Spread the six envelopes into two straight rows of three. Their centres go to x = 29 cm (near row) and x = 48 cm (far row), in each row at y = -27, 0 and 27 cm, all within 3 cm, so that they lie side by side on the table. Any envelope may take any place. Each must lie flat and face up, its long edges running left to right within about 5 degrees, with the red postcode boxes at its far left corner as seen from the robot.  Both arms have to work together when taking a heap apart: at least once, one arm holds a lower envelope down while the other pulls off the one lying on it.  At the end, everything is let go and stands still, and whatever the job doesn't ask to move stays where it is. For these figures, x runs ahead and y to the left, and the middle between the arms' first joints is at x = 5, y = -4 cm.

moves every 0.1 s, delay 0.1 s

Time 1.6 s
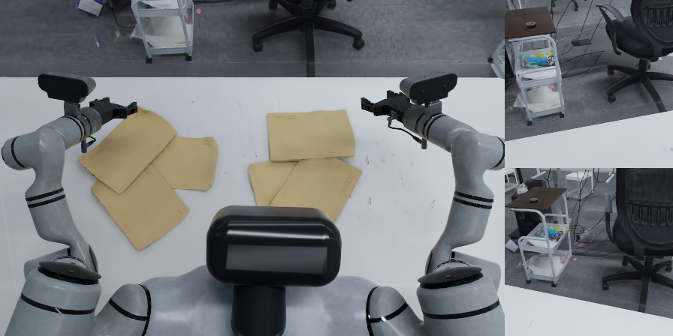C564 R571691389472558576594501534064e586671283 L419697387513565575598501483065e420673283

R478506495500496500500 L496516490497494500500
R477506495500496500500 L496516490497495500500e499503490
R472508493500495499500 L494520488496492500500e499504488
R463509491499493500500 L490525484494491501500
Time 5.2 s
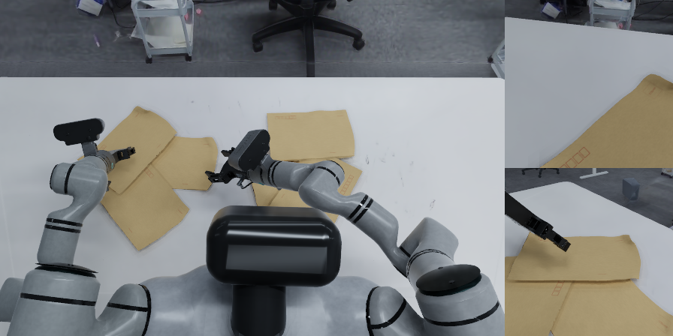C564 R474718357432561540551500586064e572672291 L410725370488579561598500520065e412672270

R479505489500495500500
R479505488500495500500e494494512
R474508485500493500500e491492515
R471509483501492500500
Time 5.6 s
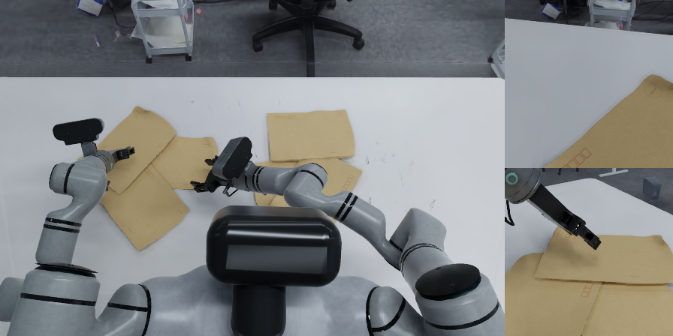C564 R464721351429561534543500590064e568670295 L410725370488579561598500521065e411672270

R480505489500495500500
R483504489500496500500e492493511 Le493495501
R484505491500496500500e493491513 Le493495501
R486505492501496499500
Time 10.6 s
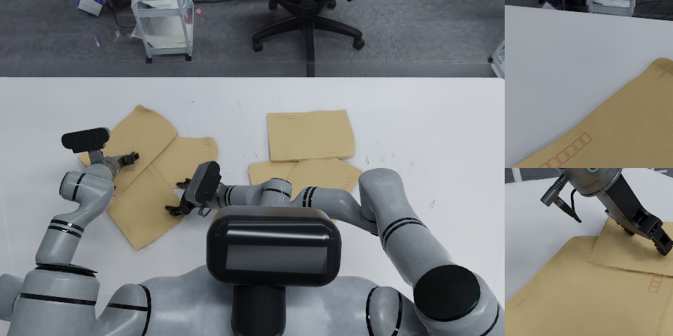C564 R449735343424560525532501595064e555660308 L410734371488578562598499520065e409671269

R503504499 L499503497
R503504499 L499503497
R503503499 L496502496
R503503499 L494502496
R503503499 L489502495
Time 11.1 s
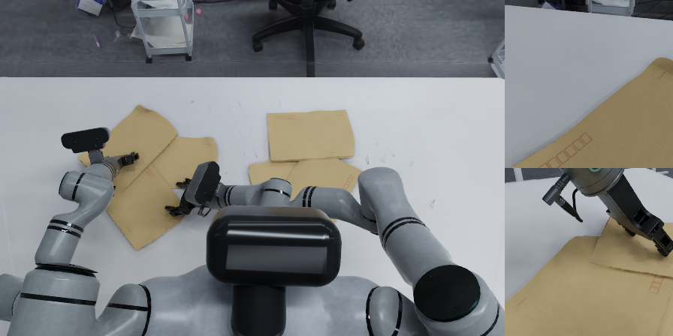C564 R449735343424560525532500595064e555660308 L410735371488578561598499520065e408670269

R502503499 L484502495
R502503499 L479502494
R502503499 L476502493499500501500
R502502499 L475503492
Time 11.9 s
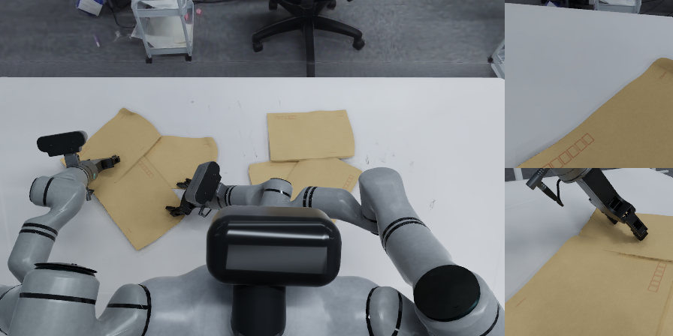C564 R449735343425561525532500595064e556660308 L397735369489578562598499519065e402665266

R501502499 L476502493
R501502499 L475502493
R501502499e499497503 L476502493
R501502499e499496503 L476503493
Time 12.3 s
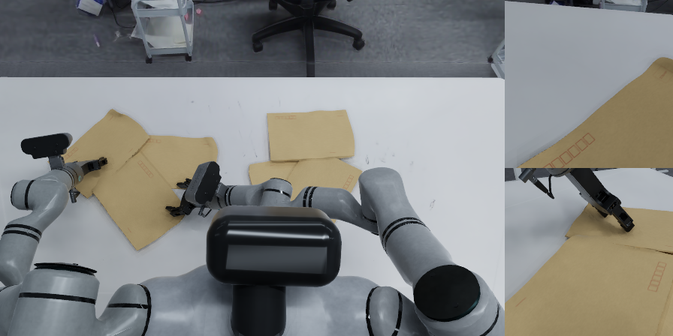C564 R449735343425561525532501595064e556660308 L388735367489578562598499519065e398662265

R501502499 L476503493
R501502499 L477503493
R501502499 L478503493
R501502500 L476502494
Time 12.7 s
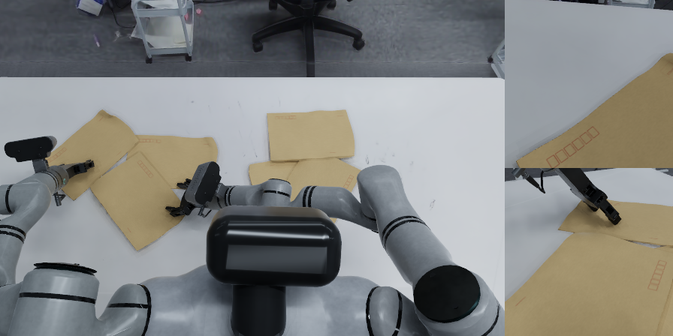C564 R449735343425561525532500595064e555659309 L379736366488578561598500519066e395659264

R501502500 L474502493
R501502500 L475501493
R501502500 L477501494
R501502500 L478501494499500500500
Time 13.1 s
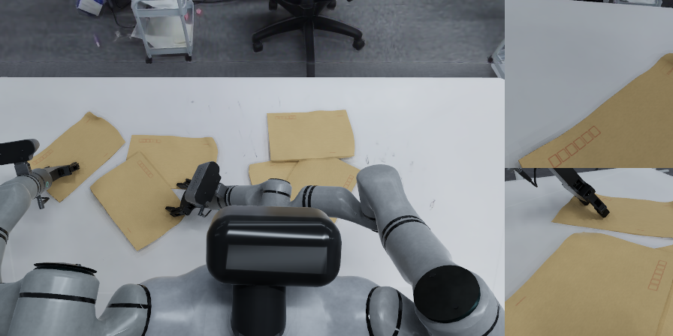C564 R449735342425561525532500595064e555659309 L369736364488578561598500519066e393656265

R502502500 L478501494
R502495500 L479501495
R501488500 L480501495
R500478501 L482501495
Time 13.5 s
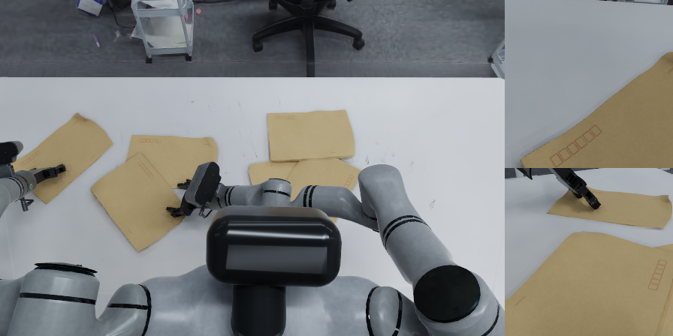C564 R450735342426562525532500595064e556659309 L361736362488578561598500518066e392654267

R497468502 L483501495
R497477502 L483501496
R497489503 L483501496
R496494501 L483501496
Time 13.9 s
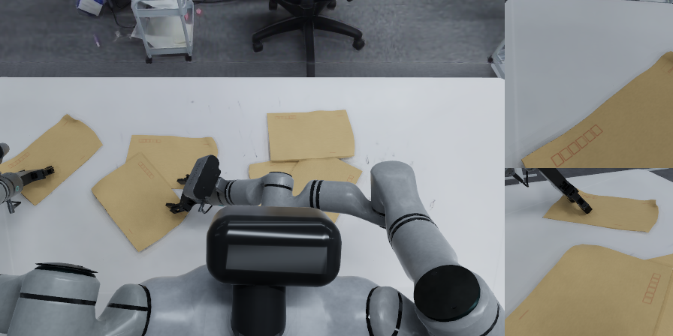C564 R451728342426563525532499595064e559657310 L354736361488578561598500519066e392653270

R495494501 L484501496
R495494501 L483501496
R495494501 L483501496
R497495500 L490501497
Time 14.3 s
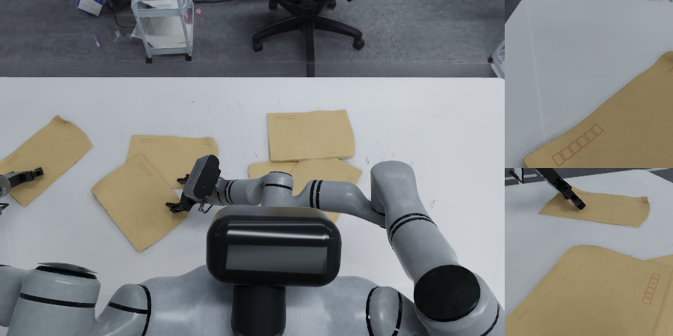C564 R450728342426562525532500595064e559657310 L347736360488578561598500518066e392652274

R498497500 L497501499
R499498500 L500495500
L500489500
L498491500
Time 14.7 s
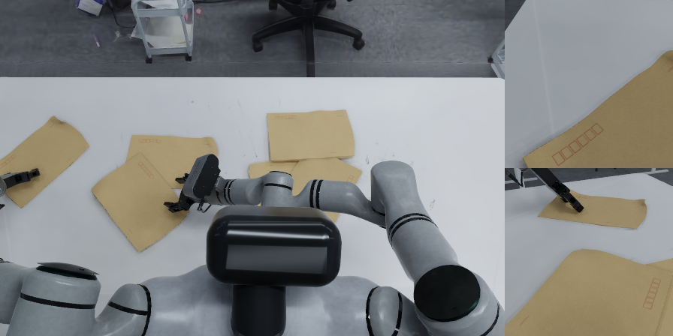C564 R450727342425562525532500595064e559657310 L346735359489579560598499519066e392651276

L496490502
L498489502
L498487503
L498489502
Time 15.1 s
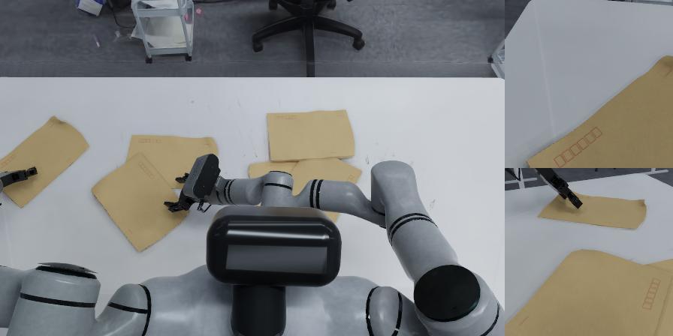C564 R450727343425562525532500595064e559657310 L346732358489579560598500519066e390650273

L498489503
Re499495504 L498489503
Re499495504 L498490503
L498493503
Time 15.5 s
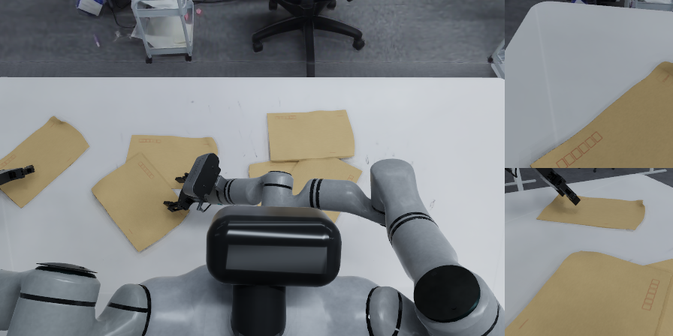C564 R449727343425561525533501595064e559657311 L346729358489579560598500519066e389649271

L499495503
L499496503
L499497503
L498497504
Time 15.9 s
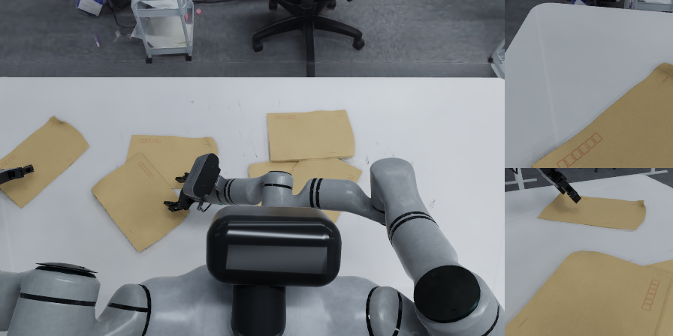C564 R450727343425561525532500595064e559656311 L346729358489579560598500519066e389649271

L499497504
L499496504
L500497503
L499499501
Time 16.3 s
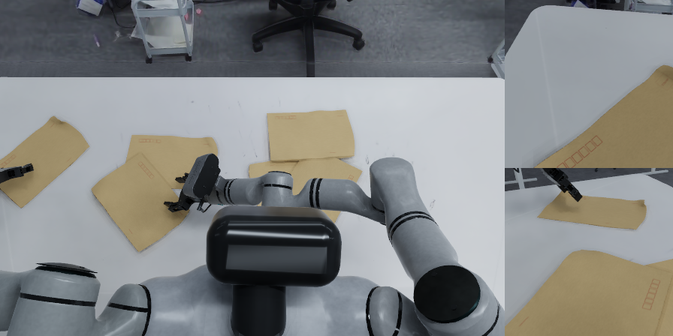C564 R450727343425561525532500595064e559656311 L346728359488579560598500519066e389649271

hold
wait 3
R511500507500504499500 L514500500501504500500
R521501514499508498500 L527500499501507500500
R530502520499512498500 L534503495501508500500
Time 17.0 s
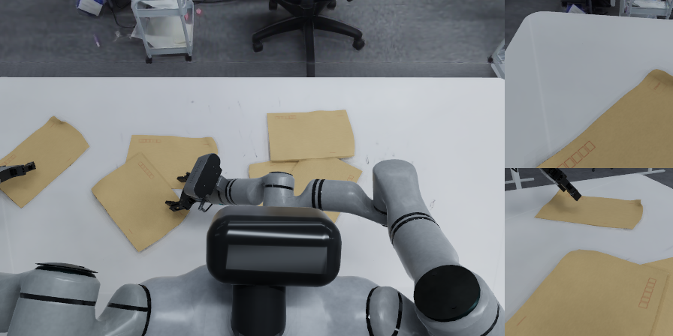C564 R453727345427562529537500593064e562658309 L351727360491578562599500514066e389649268

R532501521499513498500 L534504493500509500500
R531502520499513498500 L534504494500509500500
R531502520499513497500 L535502495501508500500
R532501520498513497500 L536503495501508500500
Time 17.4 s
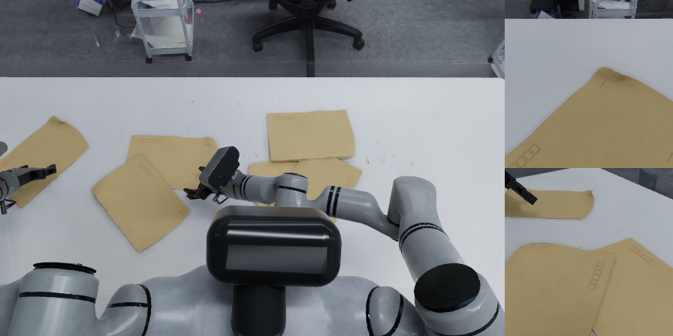C564 R465727352435565540553500585064e568663304 L366727359499576565600500501066e390651260

R531501520498512498500 L534503494500508500500
R531501521499512498500 L535503495500508500500
R532501521499513498500 L536502496501509500500
R531500520498513498500 L535503495501509500500
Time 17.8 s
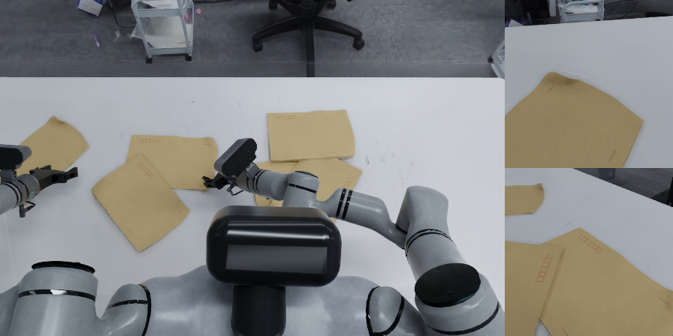C564 R476727359443567548565500576064e572665301 L379727358506576565600500491066e391653256

R531501519498512498500 L535502495501508499500
R531501520498512498500 L536502496501508499500
R532501520498513498500 L535502496501508500500
R531500520498513498500 L536502496501509500500
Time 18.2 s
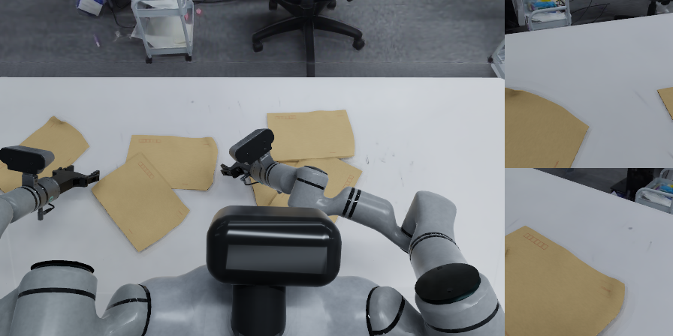C564 R489727367454570555577500564064e574666300 L393727357514574566598500479066e393655252

R531500520498512499500 L537502496501509500500
R531501520498512499500e506495504 L536502496500508500500
R534502520498513498500 L536502496500508499500
R533501520498512497500 L536502497501509499500e508509499
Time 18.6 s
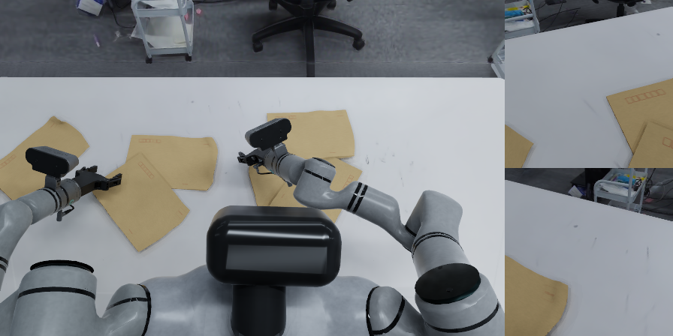C564 R502727375467572560588501547064e575665300 L409727356523573564594500465066e395657251

R531500520498512498500 L536502496501509499500e509510499
R531500520498513499500 L536501496501508499500
R532501520498513499500 L537502496501509499500
R532501519498512499500e502490509 L536502496501509499500
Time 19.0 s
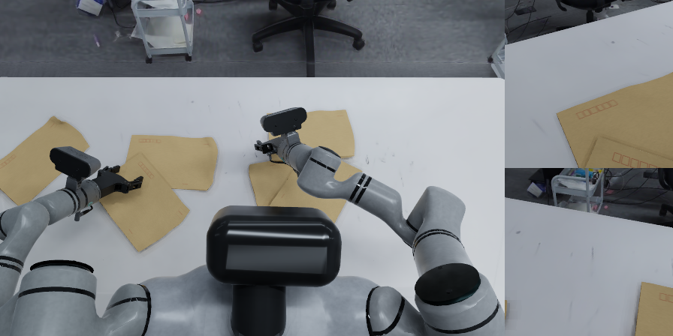C564 R513727382477574563594500533064e576663302 L422727355531571563589500455066e397660251

R531500519497512499500e502488511 L537501497501509499500
R532500521498512499500 L538500498501509500500
R531500520498513499500 L537500498501509500500
R531504518497512499500 L536500498501509499500
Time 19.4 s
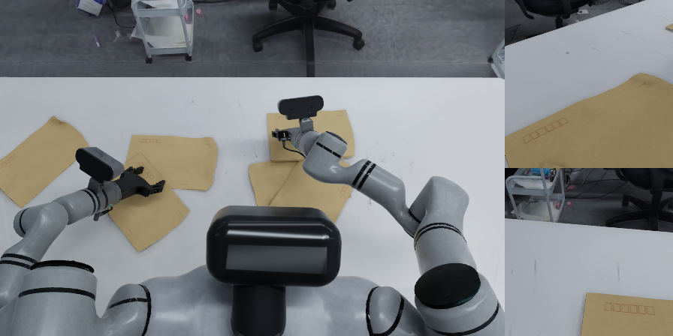C564 R527727391491577563599500514064e575660305 L439727353540570559582501443066e399663253

R530506519497512500500 L537501497501509499500
R530508519498512500500 L537501497501509499500
R517508511499507500500 L538500497501509499500
R503508502e498496504 L538500497501509499500
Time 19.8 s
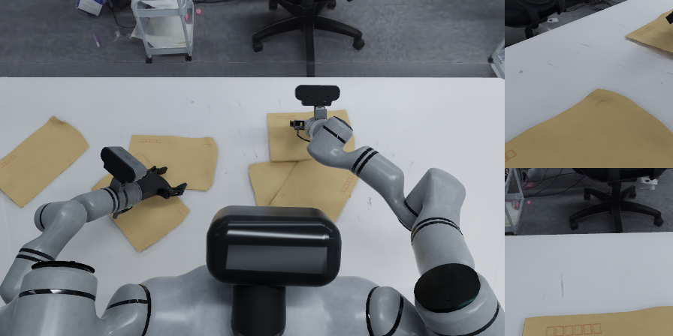C564 R539730398501578562600499500064e573658308 L453727352548568555575500434066e401665256

R498508499e499497503 L538500497501509499500
R501507500 L537500498501509499500
R502508500 L538500498501509499500
R500509499 L536500497500509499500e513510513
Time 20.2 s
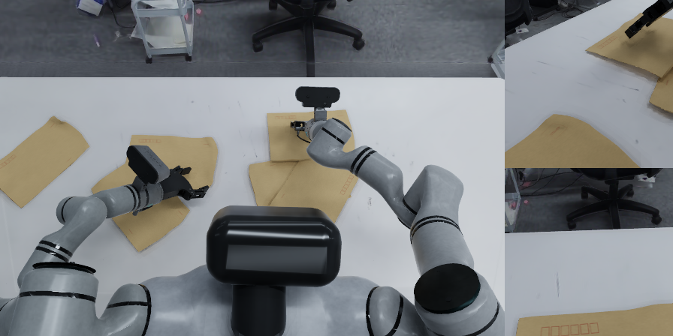C564 R538732398500578562600500500064e573657308 L466727351555567550567500426066e404668260

R501508499 L537500497500509499500
R501506499 L538500498501509498500
R501505499 L537500497501509499500
R500505498e500496503 L537500497500509499500
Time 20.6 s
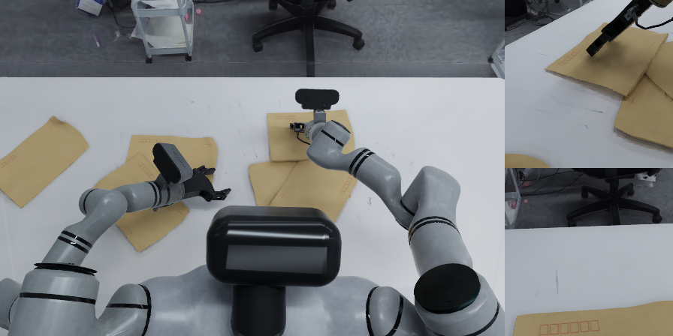C564 R538734398500578562600500500064e572658308 L480727350562565544558500418066e409671266

R500505498e500495504 L538500497501509499500
R501504499 L537500497501509498500
R502504499 L537500497501509498500
R502504498 L538499498500509499500
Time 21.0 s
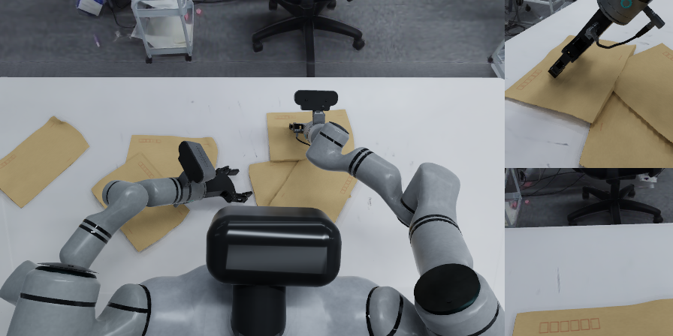C564 R538735398500578563600500500064e572657309 L496727349568564536546500411066e414673274

R502504497 L538499497500509499500
R502504497 L536502497501509499500
R502504497 L533506497500508498500
R502504497 L529505497500507498500
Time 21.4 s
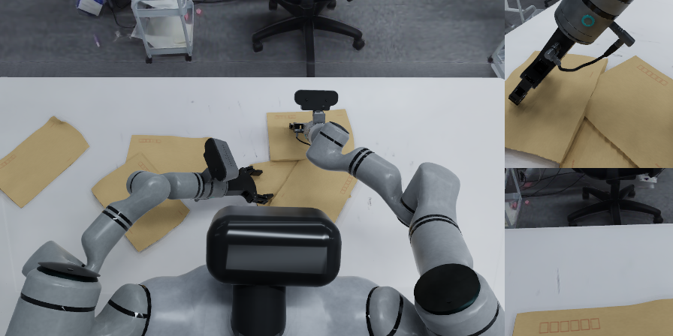C564 R538735398500578563600500500064e572657309 L510728348573562528535500406066e420673281

R502504497 L523503497500505499500
R502504497 L516502498500504499500
R502504497e501496503 L507505499e500496508
R502504497e501496503 L502507499e497496505
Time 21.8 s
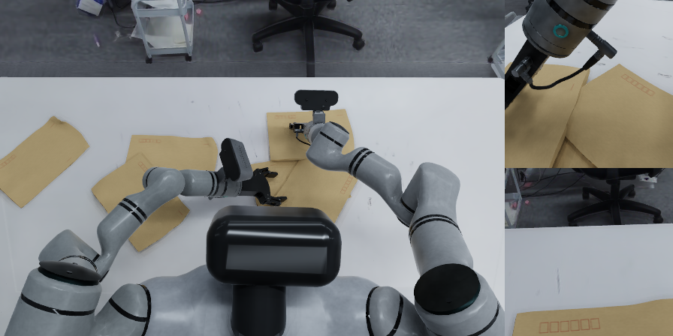C564 R538735398500578563600500501064e572656309 L517729348576561524530500405066e424673285

R502503497 L499509500
R502503497 L499509500
R502504497 L501508499
R502504497 L501506498
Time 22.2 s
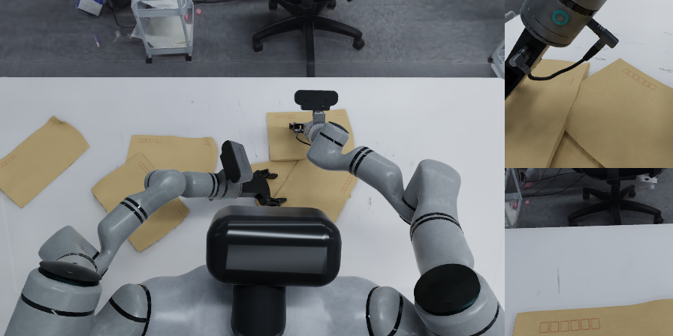C564 R538735398500578563600500501065e572655310 L517733348575561524530500405066e424673286

R502504497 L501505498
R502503497 L501505498e496497504
R502503497 L500506498e495496505
R502504497 L498505500
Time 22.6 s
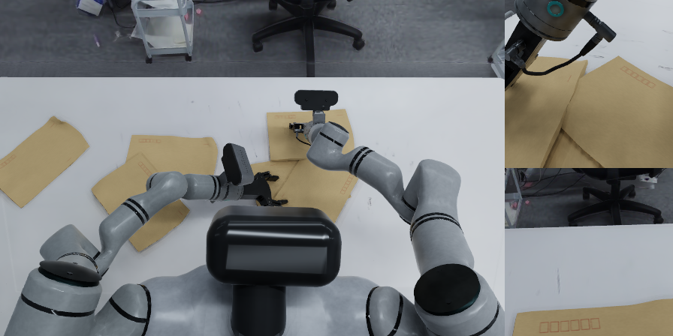C564 R538735398500578563600500501065e572655310 L517734347576561523530500405066e424673287

R502504497 L498506500
R502504497 L499505499
R502504497 L498504499
R502504497 L498504499
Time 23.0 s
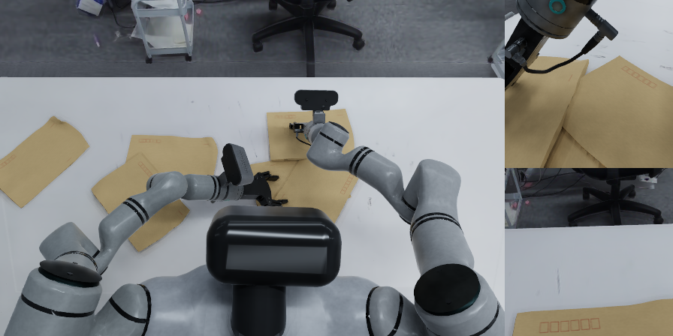C564 R538735398500578563600500501065e572655310 L517735348576560524530500405066e424672287

R502504497 L498504499
R501504497 L498504499
R501504497 L498504499
R501504497 L498504499
R501504496 L497504499
R501504496 L497504499
R501504496 L497504499
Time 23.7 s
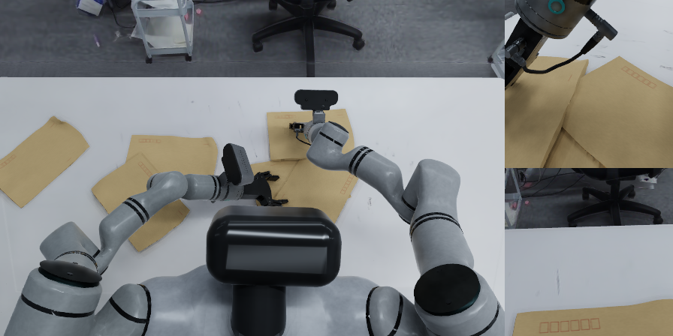C564 R538735398500578563600500500065e572655310 L518735348576560524530500405066e424672287

R501504496 L497504498
R501504496 L498503499
R501504496 L498503499
R504502497 L498504498
R507501498 L498504498
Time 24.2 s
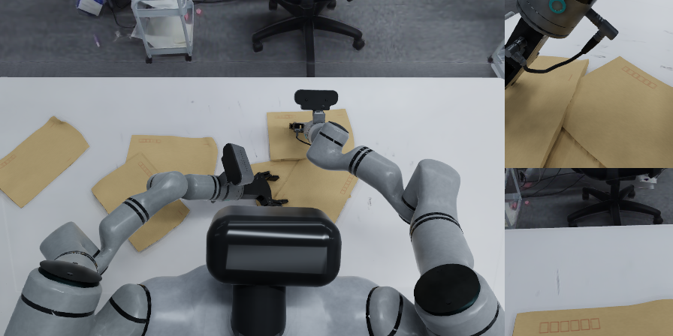C564 R538735398500578563600500500065e573655310 L518735348576560524530500405066e424672287

R513502500500502500500 L498504499
R516502501 L498503499
R520502502501502500500 L497504498
R523502503502502500500 L497504498
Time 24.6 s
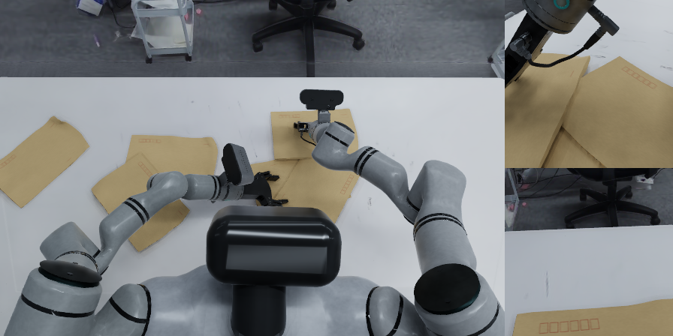C564 R541735399500577563600500499065e575655309 L518735348576560524530500405066e424672287

R525502504 L497504498e494496504
R524502503502502499500 L497504498e494495505
R525502503502502500500 L497503499
R524502503502501500500 L497503498
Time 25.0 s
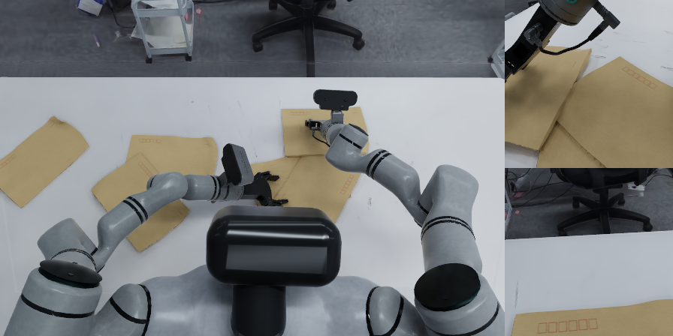C564 R550735401501575566600501498065e579656307 L518735348576560524530500405066e423671288

R525502503502502499500 L497504498
R524502503 L498504498
R524502504502502500500 L498504498
R526502504502502500500 L498504498
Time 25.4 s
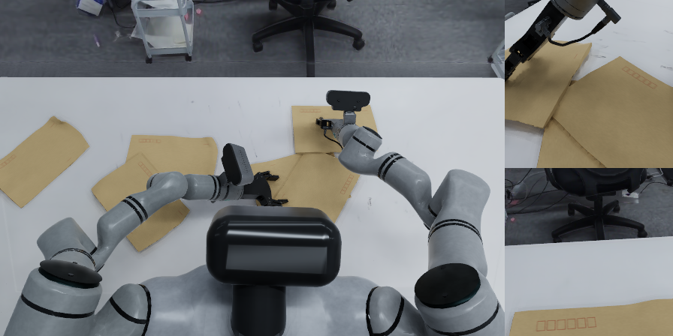C564 R557735403502573568600500497065e583656305 L517735348576560524530500405066e423671289

R526502504502502499500 L498504498
R526503503 L498504498
R525503503502502500500 L498504498e496496504
R526503503502503500500 L498503498e496496504
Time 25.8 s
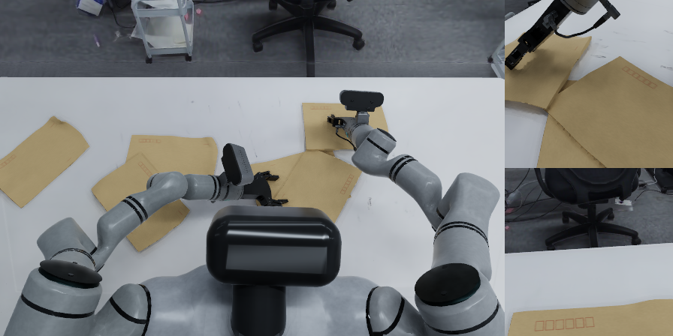C564 R567735405503570571600501496065e586656303 L518735348576560524530500405066e422671289

R526503503502503499500 L497503498
R525503503 L497504498
R525503503502501500500 L498504498
R526503503 L498504498
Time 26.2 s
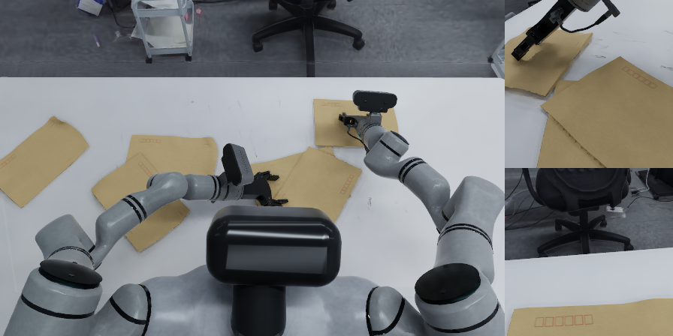C564 R575735407504568573600501494065e588655302 L517735348576560524530500405066e422670290

R527503504502501499500 L498504498
R530503504502502499500 L498504498
R529503503502501499500 L498504498
R529503503502501500500 L498503498
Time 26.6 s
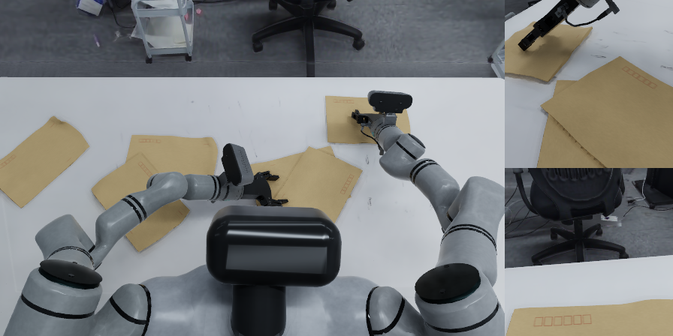C564 R584735409504565576600500494064e590655302 L517735348576560524530500405066e422670290

R520503501 L498503498
R511503498 L498504498
R503503497 L498503498
R503497497 L498497498e494495504
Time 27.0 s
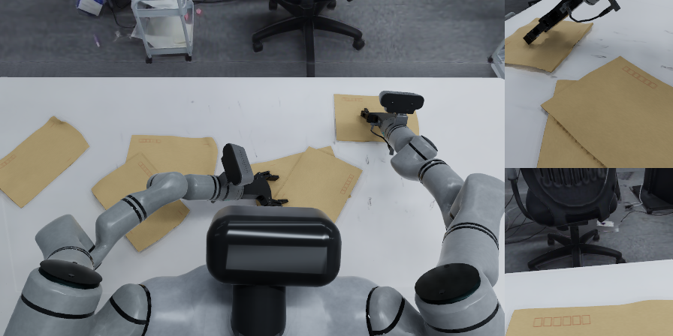C564 R589735410504564577600501494064e591653302 L517735348576560524530500405066e421670290

R504491497 L498490498
R503481499 L499479500
R502472502 L501471501
R502480503 L501481501
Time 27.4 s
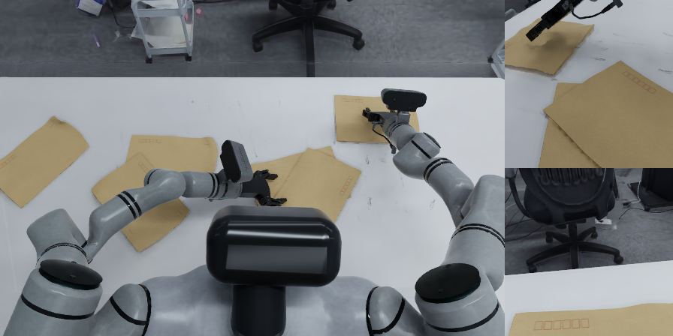C564 R589729409505565576600501493064e594651301 L517728347575562523530499405066e418667292

R504491502 L501493501
R501498501 L502497500
R499498501 L502497500
R499498501 L502497500
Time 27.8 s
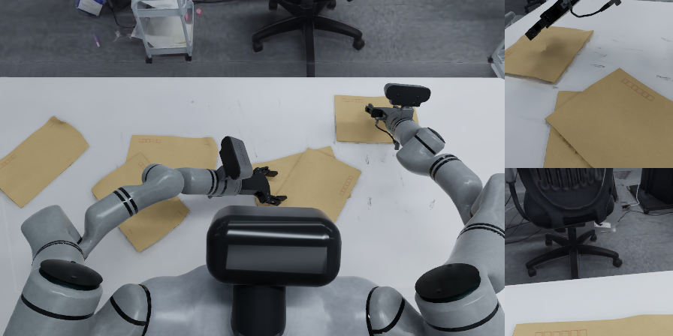C564 R590728409505565576600500493064e596649301 L516727348575562523530500405066e417666292

R500498501 L503497500
L502497500
L502498500
hold
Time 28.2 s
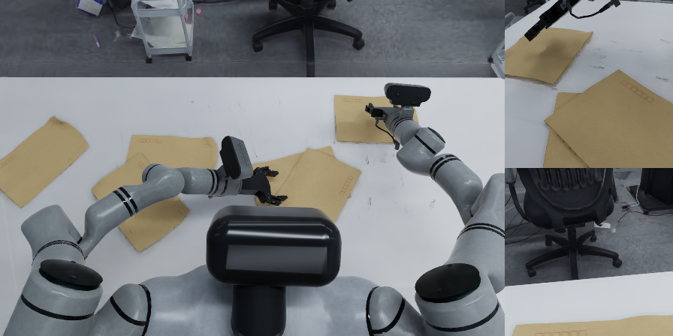C564 R590727409505565576600500493064e596651300 L517727347575561523530500404066e417666292

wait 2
Re496513493
Re490526486
R498506496e484531485
R498507495499502502500e479530487
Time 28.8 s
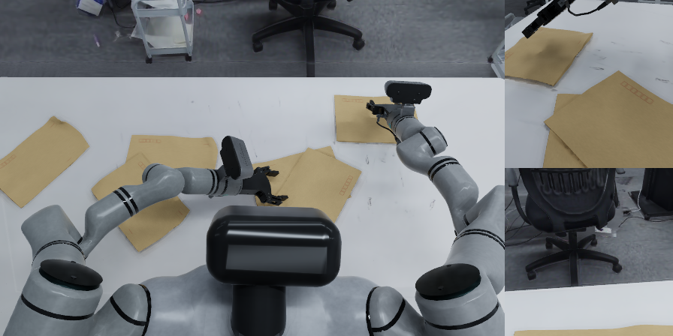C564 R591724411505563578600498495064e593656298 L517727347575561523530500404066e417666292

R498511492498502503500e474530488
R498517488496502503500e468530489
R499518488496502502500e462528492
R501515489496501501500e454527494
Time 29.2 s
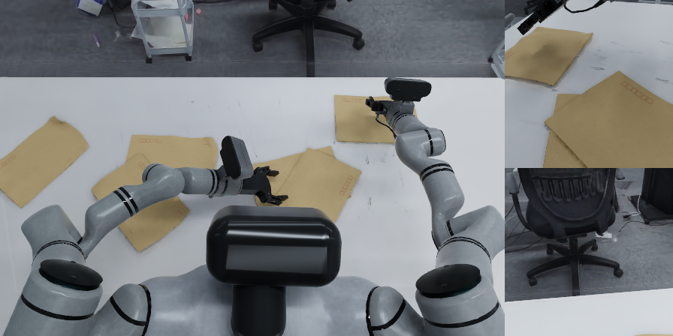C564 R589724412505562578600500494064e588662296 L517727348575561523530500404066e417666292

R503511491e444526498
R504512491e448523498
R504515488496500501500e451522498
R504518486496500501500e455520497
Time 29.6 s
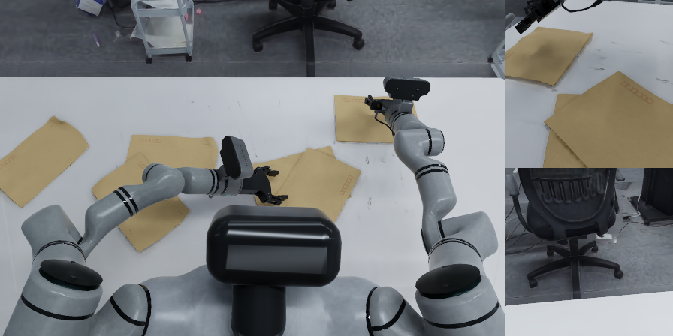C564 R589722413505561579600500493064e584665296 L517727348575561523530500404066e417666292

R505520484495500501500e459518497
R504522483495501501500e462517496
R504524482495501501500
R504525481495500501500
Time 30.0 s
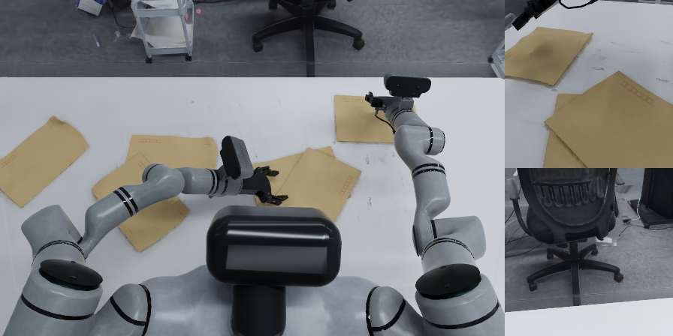C564 R589721414505561579600500493064e581666296 L517727348575561523530500404066e417666292

R506521483495500501500e472512497
R506515487496501500500e472511499
R504517487496501501500
R503519485495500501500
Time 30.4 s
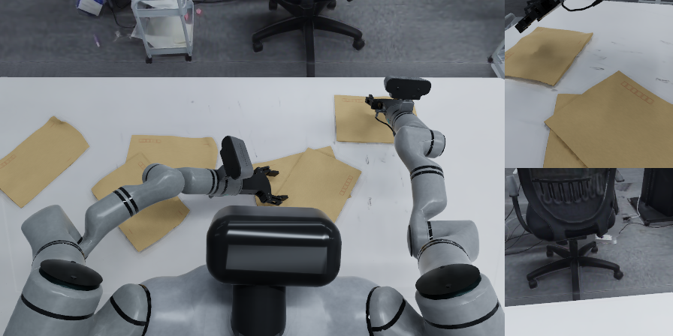C564 R589722413505561579600500493064e579667296 L517727348575561523530500404066e417666292

R505519485496500500500e480509497
R505518486496501500500e480509497
R503520485496501501500
R502521484496500501500
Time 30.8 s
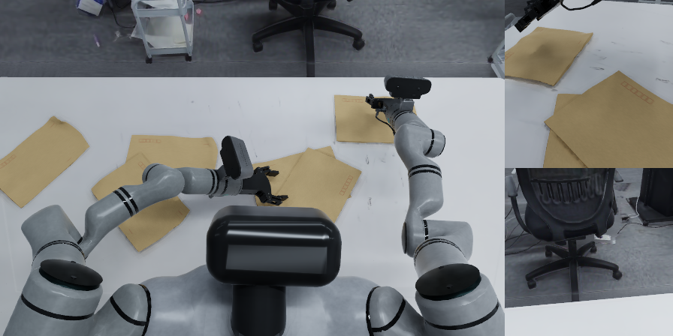C564 R589723413506562578600500493064e576668296 L517727348575561523530500404066e417666292

R505514489
R504507494
R503504496
R502502498
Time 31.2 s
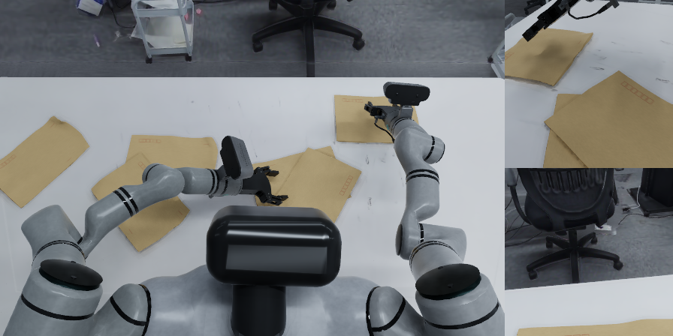C564 R589727409505564577600500493064e574669295 L517727348575561523530500404066e417666292

R502500499
hold
hold
hold
